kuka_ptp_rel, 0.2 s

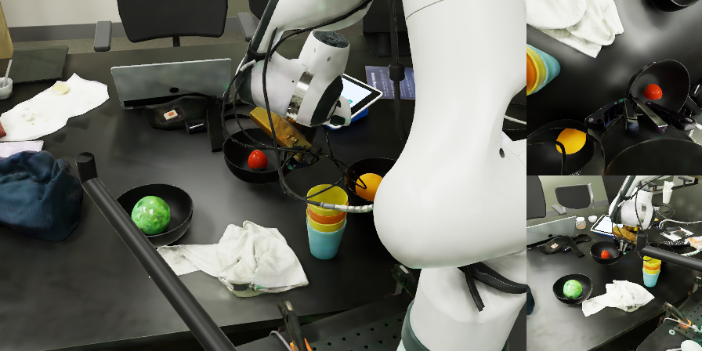R joints 0 37 1 -122 41 171 24, 600 -16 87, 24 12 -96, 86 43 27, 2. Camera -334 364 824, 75 -26 -60, -32 -95 1

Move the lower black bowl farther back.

PTP_REL {A1 3.99, A2 2.99, A3 -2.27, A4 5.40, A5 -2.03, A6 -2.43, A7 4.99}
GRIP(0.0)
